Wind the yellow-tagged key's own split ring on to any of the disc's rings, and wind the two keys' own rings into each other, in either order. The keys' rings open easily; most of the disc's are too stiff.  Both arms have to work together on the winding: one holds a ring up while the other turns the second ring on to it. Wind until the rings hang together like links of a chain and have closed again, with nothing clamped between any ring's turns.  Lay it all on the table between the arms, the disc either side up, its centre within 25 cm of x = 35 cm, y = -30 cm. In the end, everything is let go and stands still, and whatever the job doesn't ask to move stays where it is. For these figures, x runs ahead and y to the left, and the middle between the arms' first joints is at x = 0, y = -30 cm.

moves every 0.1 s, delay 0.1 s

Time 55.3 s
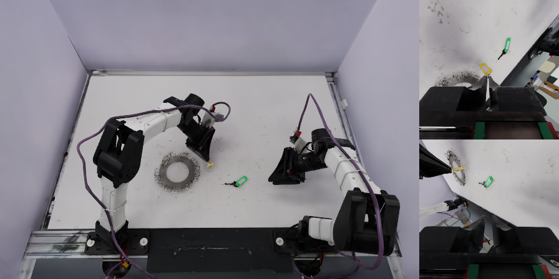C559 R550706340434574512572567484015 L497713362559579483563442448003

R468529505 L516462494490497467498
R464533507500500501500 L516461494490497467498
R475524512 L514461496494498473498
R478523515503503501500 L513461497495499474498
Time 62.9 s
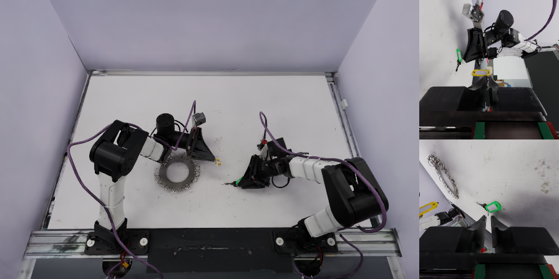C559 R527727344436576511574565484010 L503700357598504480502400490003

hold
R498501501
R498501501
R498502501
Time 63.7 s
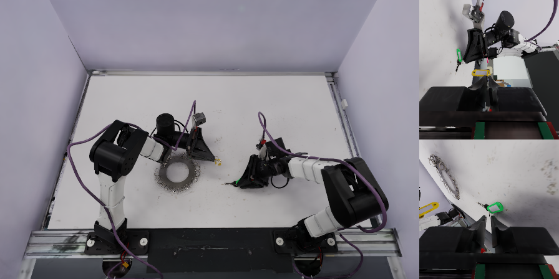C559 R526727345435575512574566485010 L503700357598504480502400490003

R500503500
R500503500
R500503500
R500502500
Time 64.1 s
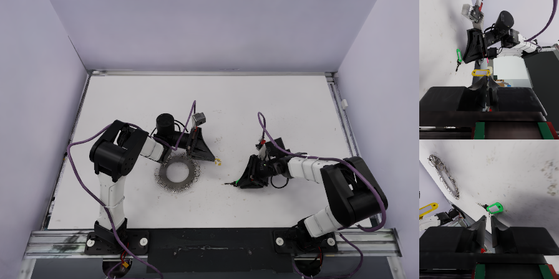C559 R526728345436576511574565484010 L503700357598504480502400490003

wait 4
R500501499
R500501499
R500501499
R500502499499500500491
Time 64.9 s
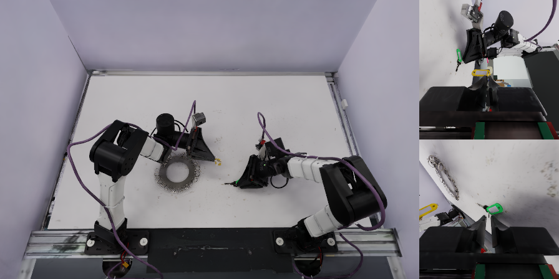C559 R526728345436576511574565484010 L503700357598504480502400490003

R500501499499500500491
hold
hold
hold
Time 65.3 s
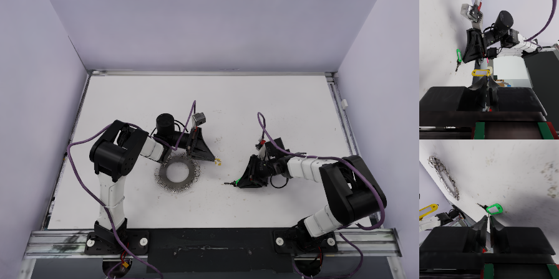C559 R525728345435575511574566484003 L503700357598504480502400490003

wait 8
R501495499
R502490499
R502485499
R502479501
R502473505505501495498
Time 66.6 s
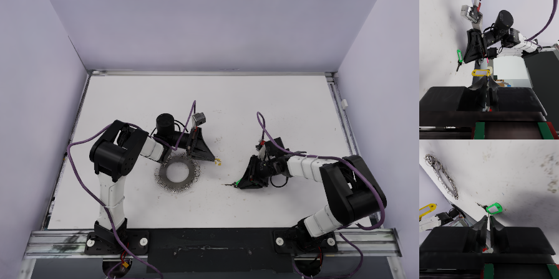C559 R526727344436577509575564482003 L503700357598504480502400490003

R502469508508503490498
R503468509510504485498
R505470508509506482498
R509473508507508480498
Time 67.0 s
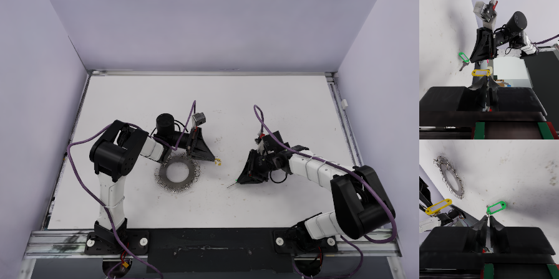C559 R525718346444582515581558487003 L503700357598504480502400490003

R511475508507509479498
R509478510507510478498
R506480511509510477498
R503481513509511477498 L506502498
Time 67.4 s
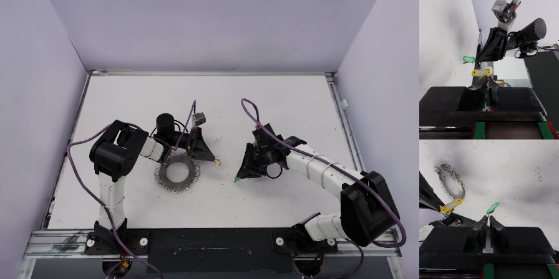C559 R524711348459589521589544487003 L503700357598504480502400490003

R503483514509512476498 L513504497
R505486516509513475498 L518506497500501499498
R506485516510513475498 L522508497
R507484516511512475498 L520509497
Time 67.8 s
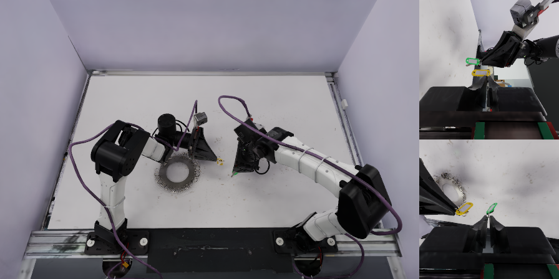C559 R521705351479593530595526485003 L505700356598504479501401489003

R508484515511512476498 L515507498
R511487513509510481498 L510504499
R514492510507509486498 L510503500
R516495507505507491498 L511504499
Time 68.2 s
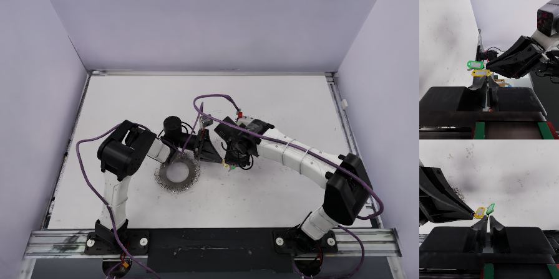C559 R518702354498593536598509481003 L509701356598503479501401489003

R513495505504505494498 L513505498
R509495505504504496498 L513506498
R506494506504503498498 L510506499
R505495506504503498498 L510506499
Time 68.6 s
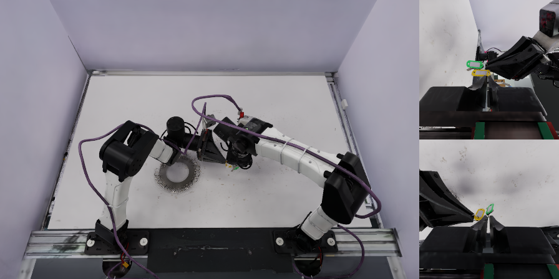C559 R521702354504593537598505478003 L512701355598503479501401489003

R504495505504502499498 L510506499
R503496504503502499498 L510506499
R502497502 L508507499
R500498501 L505507500
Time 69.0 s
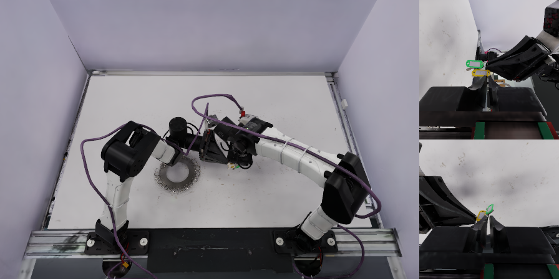C559 R522701355507592539597503476003 L514701354598503479501401489003

R498498501 L504506500
R498498501 L503506500
R498498500 L503506499
R498498500 L503505499
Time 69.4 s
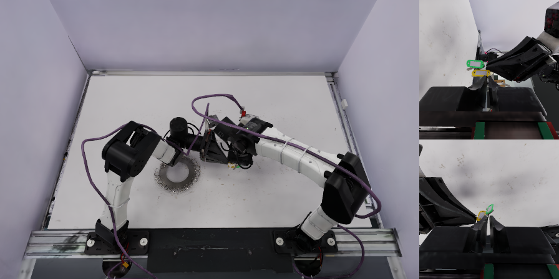C559 R522701355507592539597503476003 L514702355598503479501401489003

R498498500 L502503498
R498498500 L502501499
R498498501
R498498501
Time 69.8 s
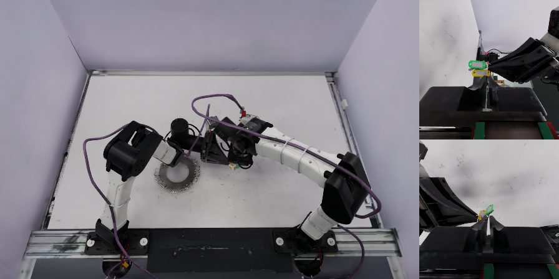C559 R522701355508592539597502476003 L515703355598504479502400490003

R498498501
R498498501
R498498500
R498499500
R498500501
R498500500
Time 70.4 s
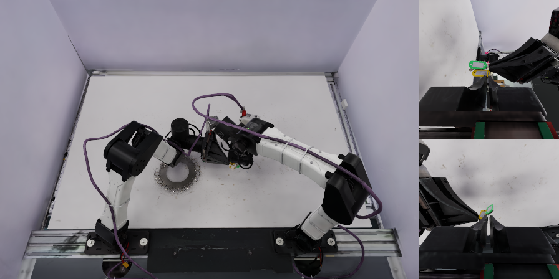C559 R522700355506591541597504476003 L515702354598504479502401490003

hold
hold
R501502498
R501503497
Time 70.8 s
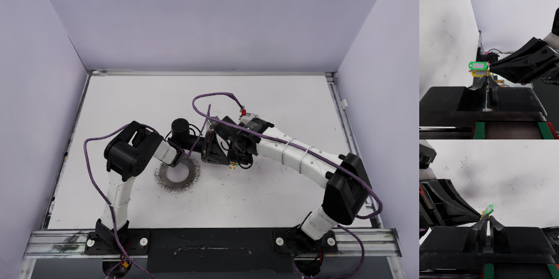C559 R522700356506591541597505476003 L515703354598504479502400490003

R501502498
R501502498
R501502498
R501502498
R501502498
R502502498
R502502498
R502502499
R501502499
R501502499
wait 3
R501501500500499499498 L500500499501500500498
R500501500500498499498 L501500498503500500498
R500501501500497498498 L502501498504500500498
R499501501500496498498 L503501498505500499498
R499501501500495498498 L503501498505500499498
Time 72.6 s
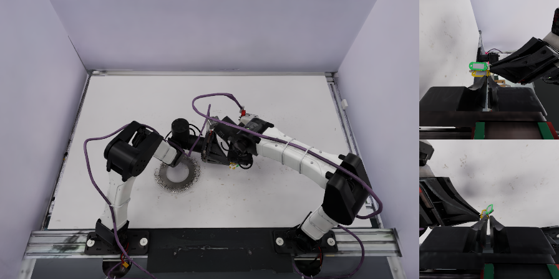C559 R522700355506591540597504477003 L515703354598504479501401488003

R499501502500495498498 L504501497505500499498
R498500502500496498498 L505500497505500500498
R498500502500497499498 L505500497504500500498
R498500502 L505500498
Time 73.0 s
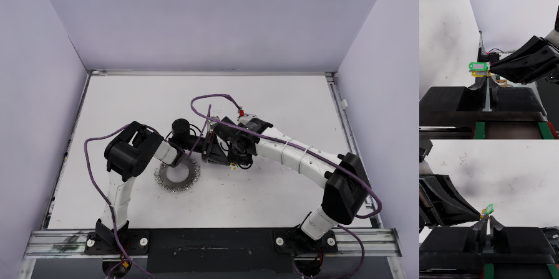C559 R522701355506592540598501481003 L516703354598504479500401484003

R498499502 L505499498
R497498502 L504499498
R497498502 L504499498
R497498502 L503498498
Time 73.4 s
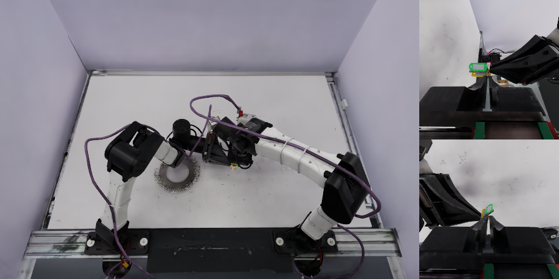C559 R522701355506592540598501482003 L516704354598504479500401483003

R498500502 L503498498
R499500501 L502498499
L502498499
L501498499
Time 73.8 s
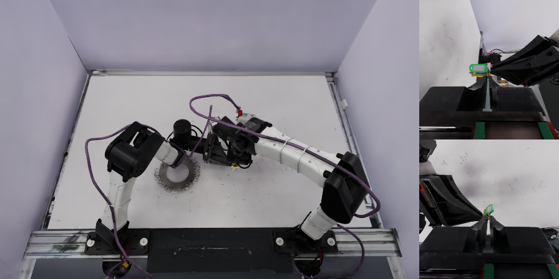C559 R521701355506592540598501482003 L517704354598504480501401484003

L501497500
L500496500
L500496501
L500496500
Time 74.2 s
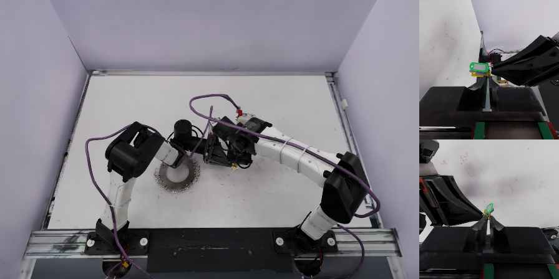C559 R521701355506592540598501482003 L517704353598505480502401484003

L500495501
L500496500
L500496500
L500497500
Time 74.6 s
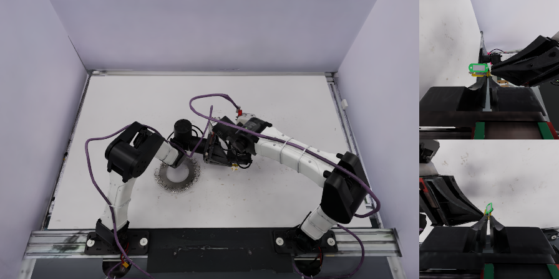C559 R521701355506591540598502482003 L517704354598505480501401484003

L500497500
L500497500
L500497500
L500498500
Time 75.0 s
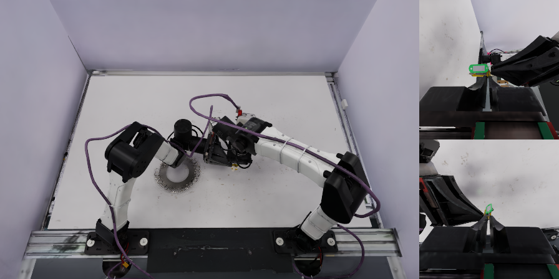C559 R521701355506591540598502482003 L517704354598505480502401484003

L500498500
L500498500
hold
L497498501
R501500499500501501498 L494498502500500501498
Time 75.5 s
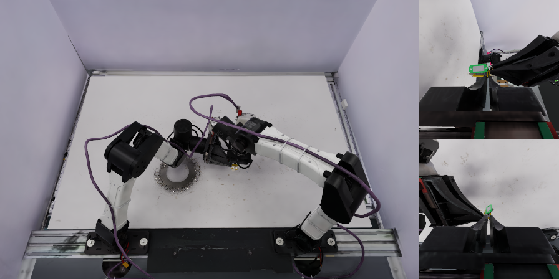C559 R521701356506591540598501482003 L517704353598505479501401484003

L491498502
R502501498500502501498 L488500502498500503498
R502501498502502501498 L489501501506500500498
R503501497503502499498 L490502500514501498498
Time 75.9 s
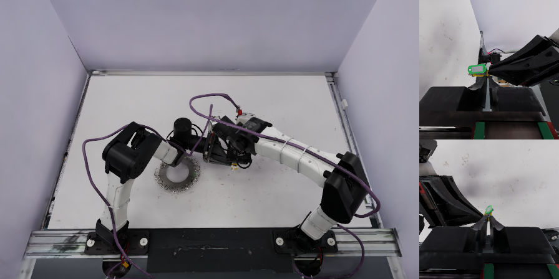C559 R520700356504591541598503482003 L516702354598506480502402482003

R505502496504502497498 L492504499520501495498
R506505495505502496498 L493507498523501495498
R507506495505501495498 L493508498524501494498
R508505496506502495498 L493508499526500494498
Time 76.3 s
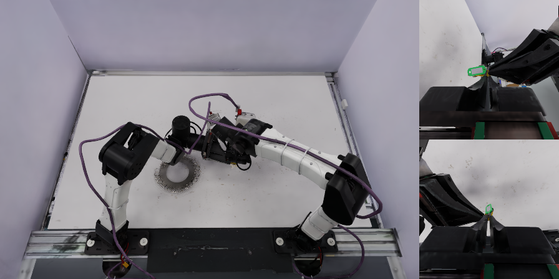C559 R520699356504590544598504482003 L516702354598505480497406465003

R508504497506502494498 L493507500528500493498
R509503497507502494498 L493508500528500493498
R509503497507502494498 L493508500528500493498
R510504497507502494498 L493509501528500493498
